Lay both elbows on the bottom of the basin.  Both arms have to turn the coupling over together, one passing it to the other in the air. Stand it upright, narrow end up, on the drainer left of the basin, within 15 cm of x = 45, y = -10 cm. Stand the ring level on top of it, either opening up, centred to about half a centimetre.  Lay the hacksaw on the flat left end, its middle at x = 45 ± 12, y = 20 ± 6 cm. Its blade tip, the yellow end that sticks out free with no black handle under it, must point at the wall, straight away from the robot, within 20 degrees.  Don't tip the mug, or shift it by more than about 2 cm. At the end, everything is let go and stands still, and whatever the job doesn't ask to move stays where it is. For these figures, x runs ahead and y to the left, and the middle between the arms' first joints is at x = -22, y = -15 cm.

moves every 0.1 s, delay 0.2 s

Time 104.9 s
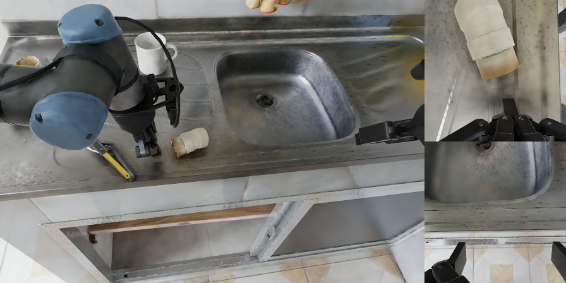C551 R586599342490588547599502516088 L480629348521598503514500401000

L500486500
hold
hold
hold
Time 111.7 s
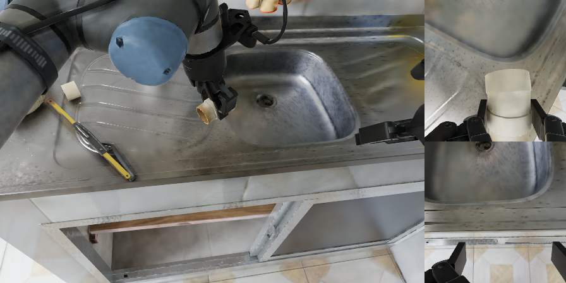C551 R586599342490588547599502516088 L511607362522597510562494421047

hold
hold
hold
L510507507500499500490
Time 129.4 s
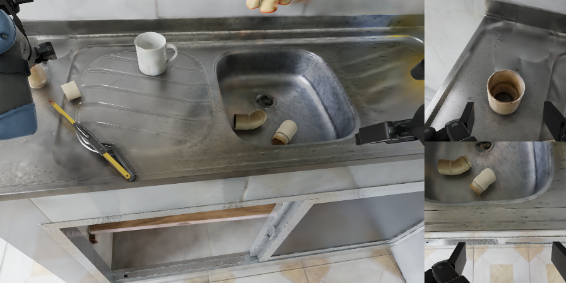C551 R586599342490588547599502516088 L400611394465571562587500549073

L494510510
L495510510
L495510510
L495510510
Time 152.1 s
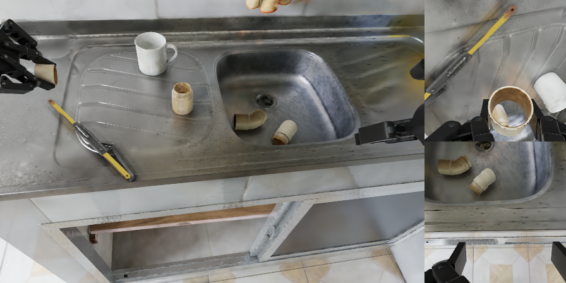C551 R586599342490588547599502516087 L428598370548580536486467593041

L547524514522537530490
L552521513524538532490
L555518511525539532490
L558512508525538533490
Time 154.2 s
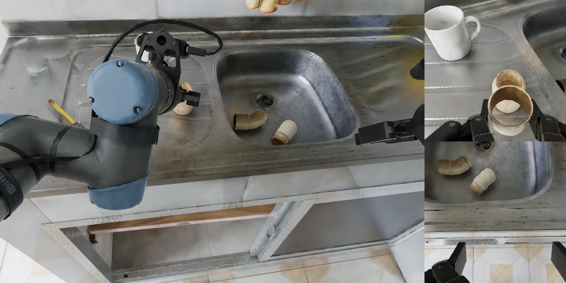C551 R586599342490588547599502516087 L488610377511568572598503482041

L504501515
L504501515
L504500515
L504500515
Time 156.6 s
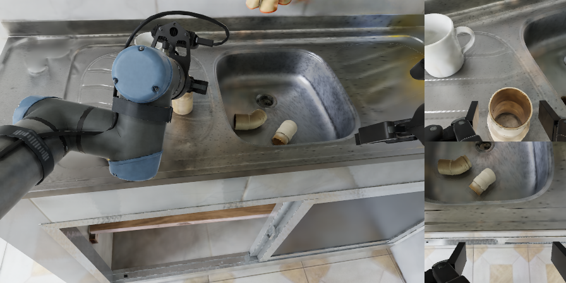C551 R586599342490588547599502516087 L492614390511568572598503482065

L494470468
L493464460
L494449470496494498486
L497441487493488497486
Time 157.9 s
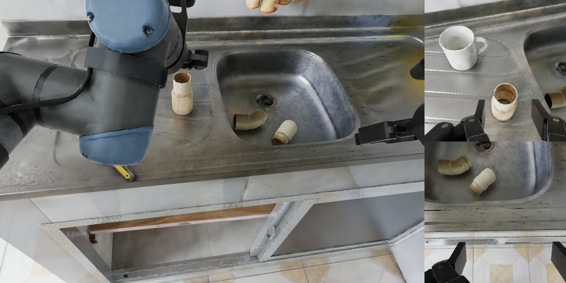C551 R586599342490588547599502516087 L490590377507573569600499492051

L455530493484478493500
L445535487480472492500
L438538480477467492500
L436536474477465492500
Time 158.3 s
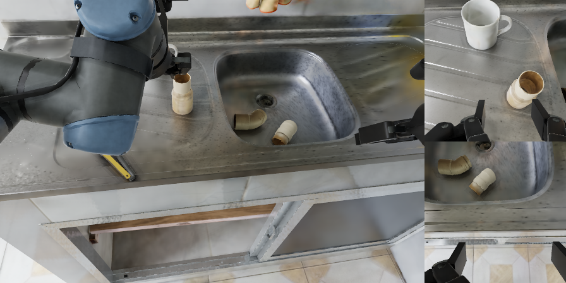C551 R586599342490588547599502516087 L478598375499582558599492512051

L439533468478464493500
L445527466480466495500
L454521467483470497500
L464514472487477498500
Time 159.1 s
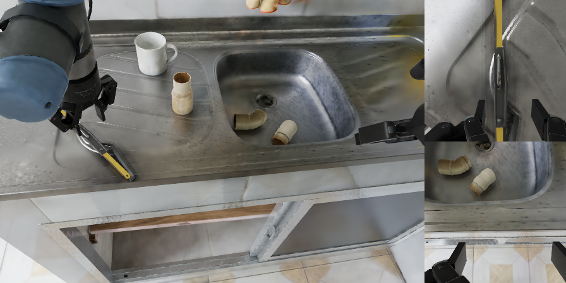C551 R586599342490588547599502516087 L445617355487598512566500575051

hold
hold
L500505499500501500500
L499510498
L498514498500502499500
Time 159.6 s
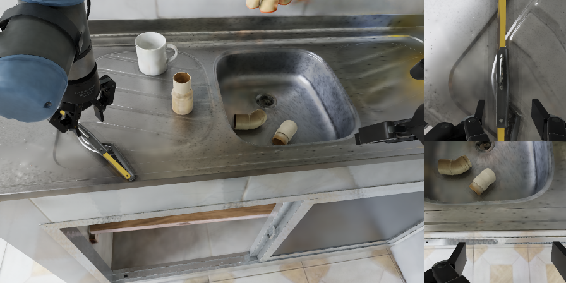C551 R586599342490588547599502516087 L445617355487598511565500576051

L497514500
L497514501
L498514501
L498515501
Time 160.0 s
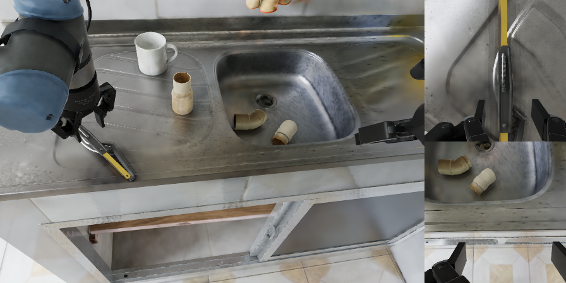C551 R586599342490588547599502516087 L444621354488599512566499575051

L498515502
L497515502
L498515502
L498513502
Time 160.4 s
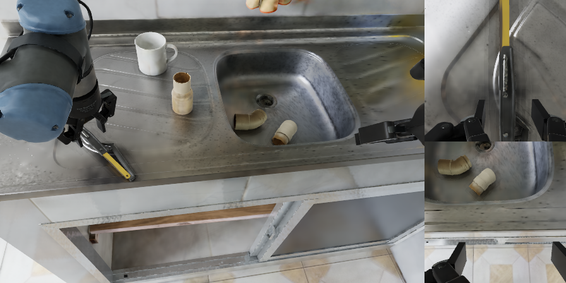C551 R586599342490588547599502516087 L444626354488599512566499575051

L499511502
L499507501499500500460
L499505501499500500460
L499503501499500500460
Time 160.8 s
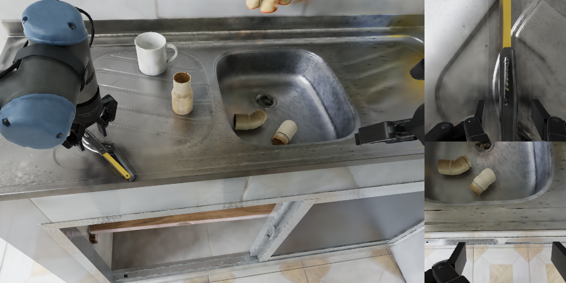C551 R586599342490588547599502516087 L443630355488599512566499575051

L499501501500500500465
L499501500500500500478
L499501500500500500478
L500497500500500500478
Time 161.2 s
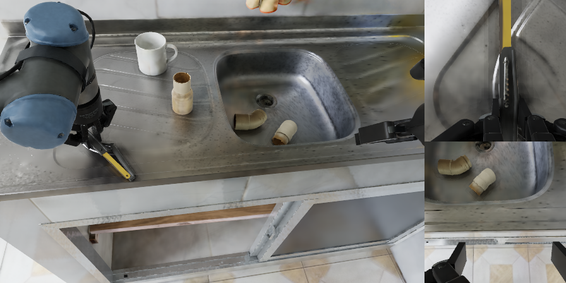C551 R586599342490588547599502516087 L443631355488599511566500575022

L500492500
L500475500
L500461500
L500468500
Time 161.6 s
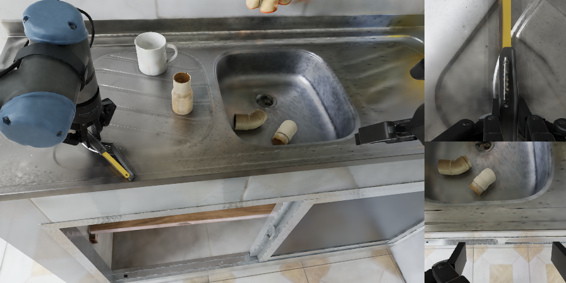C551 R586599342490588547599502516087 L443630355488599511566500575022

L500486500
hold
hold
L498499502500501500490
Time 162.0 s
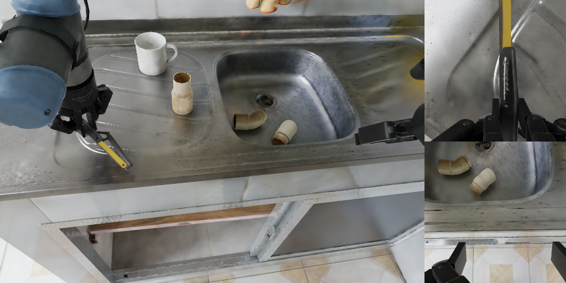C551 R586599342490588547599502516087 L443621355488599511566500575022

L493499506500503500490
L485499513500507499490
L477501519499511498490
L469501524499514498490
L463501527499516498490
L457501529500518498490
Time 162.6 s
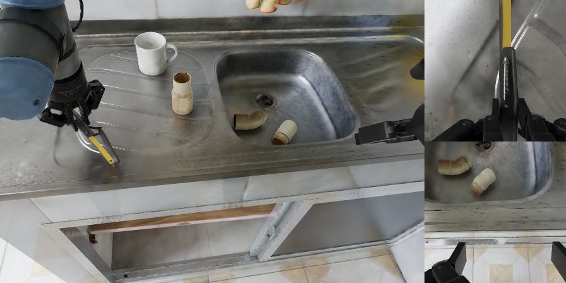C551 R586599342490588547599502516087 L437621360490599512573499568022

L452501530501519497490
L448501529502520497490
L446501527503520498490
L446501525503519499490
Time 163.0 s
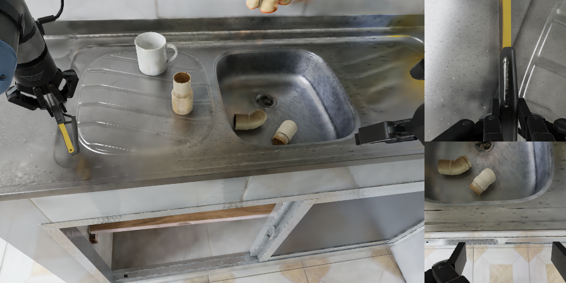C551 R586599342490588547599502516087 L421621369496599514587497550022

L448501522503518500490
L453501518503516500490
L460501514503514500490
L469501510503510500490
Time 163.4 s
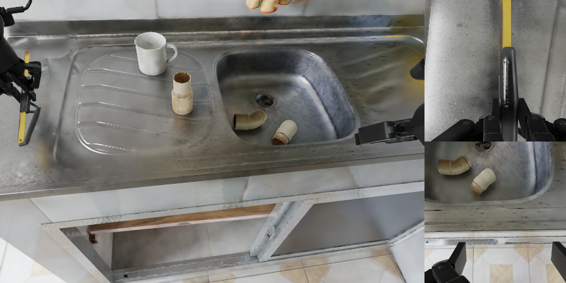C551 R586599342490588547599502516087 L404621376500599517595494531022

L480500506502506500490
L491501503
L498501501
L500501501
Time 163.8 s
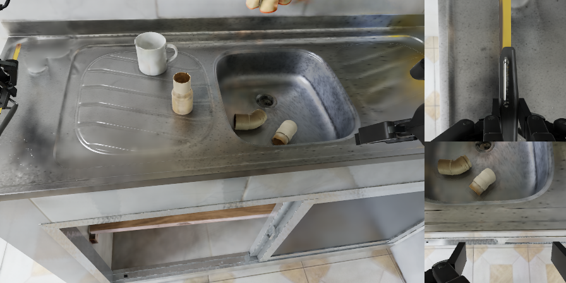C551 R586599342490588547599502516087 L391622380503598521598494516022

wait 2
L500504501
L500509501
L500513501
L500514500
L500513500
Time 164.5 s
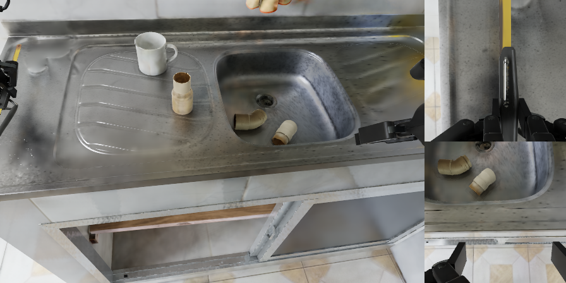C551 R586599342490588547599502516087 L391623380503598521598494516022

L500513500
L500512500
L500511500
L500507500499500499527
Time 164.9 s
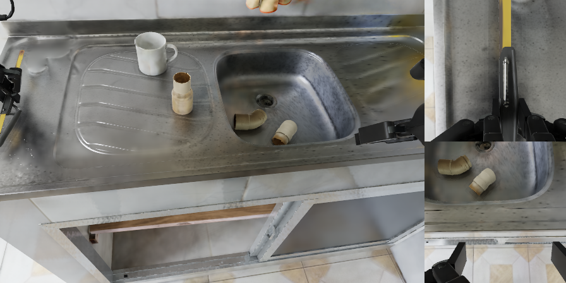C551 R586599342490588547599502516087 L391628380503598521598494516022

L500505500499500499527
L500502499499500500527
L500501499500500500518
L500488500500500500507
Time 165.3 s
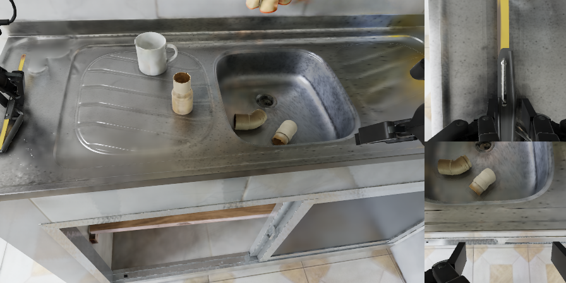C551 R586599342490588547599502516087 L391630380503598520598493516036

L501475500
L500455500
L500445499
L502443483500500500538
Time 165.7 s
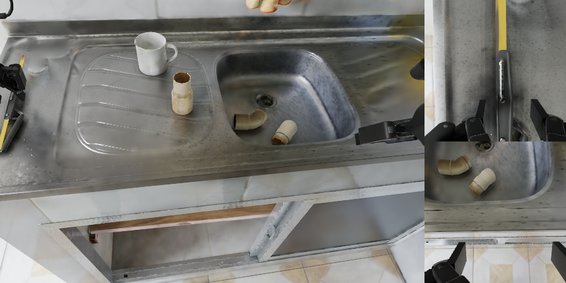C551 R586599342490588547599502516087 L391625380504598520598493516049

L505448466500500500538
L508453453500500500537
L509453453500500501525
L505470470500500500512
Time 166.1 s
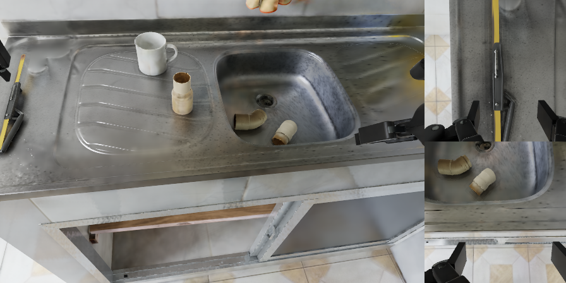C551 R586599342490588547599502516087 L392606373504598520598493516069

L502486487
hold
hold
hold
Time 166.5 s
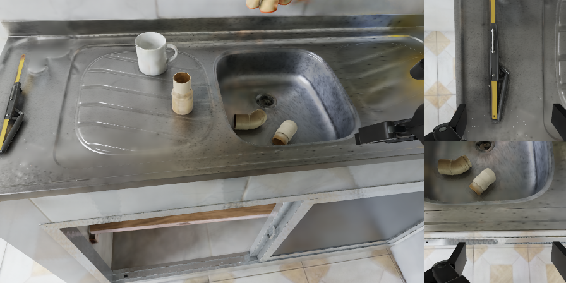C551 R586599342490588547599502516087 L394596363504598520598493516087

hold
hold
hold
hold
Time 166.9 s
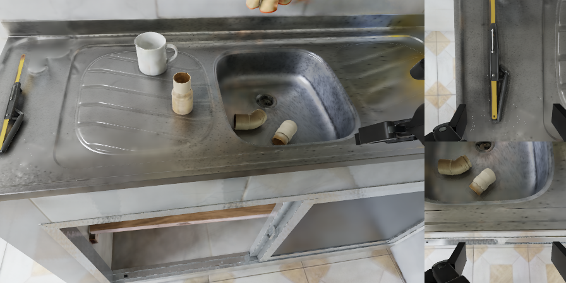C551 R586599342490588547599502516087 L394596363504598520598493516087

hold
hold
hold
hold
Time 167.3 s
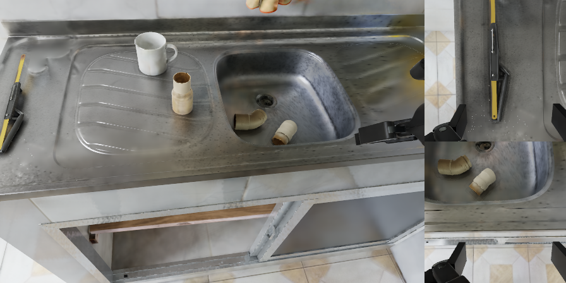C551 R586599342490588547599502516087 L394596363504598520598493516087

hold
hold
hold
hold
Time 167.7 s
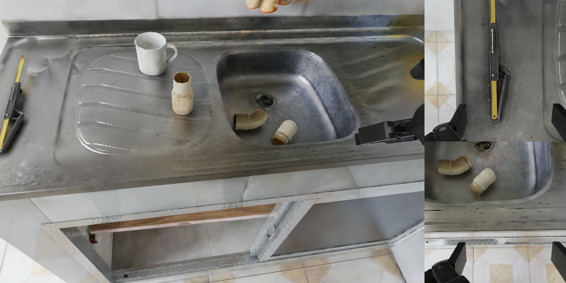C551 R586599342490588547599502516087 L394596363504598520598493516087

done
